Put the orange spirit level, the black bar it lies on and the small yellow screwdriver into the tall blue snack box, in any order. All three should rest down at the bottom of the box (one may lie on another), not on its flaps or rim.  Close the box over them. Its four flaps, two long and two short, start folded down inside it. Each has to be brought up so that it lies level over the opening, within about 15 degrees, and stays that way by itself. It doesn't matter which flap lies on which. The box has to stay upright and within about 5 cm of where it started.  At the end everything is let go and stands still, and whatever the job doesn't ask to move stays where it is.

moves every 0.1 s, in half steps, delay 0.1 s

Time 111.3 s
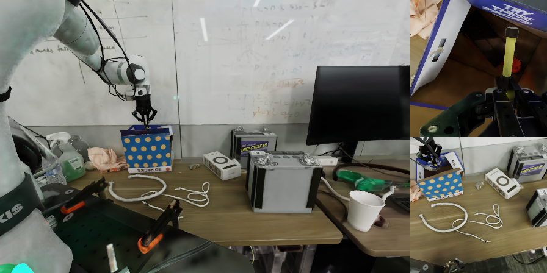C518 R414567474497600506589500546011e404464357

R505608504508506497490
R505608509510504498490
R505606513511504496490
R505598518510502498490
R503600521510500498490
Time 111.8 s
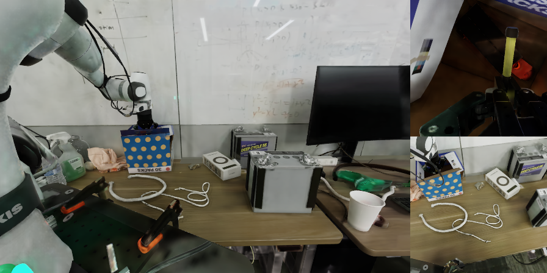C518 R414585473497600508590499544011e404472359

R503600526512500499490
R503580526510500498490
R501562531510500498490
R499544535508500497490
R495528544508500497490
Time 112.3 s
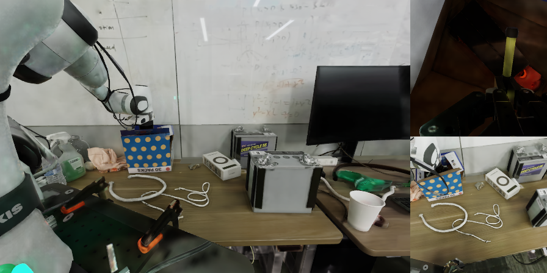C518 R415597475496599510590499543011e407482360

R493520548506500496490
R495518544506500496490
R500518538504498495490
R503514528504498495490
R505510522503498495490
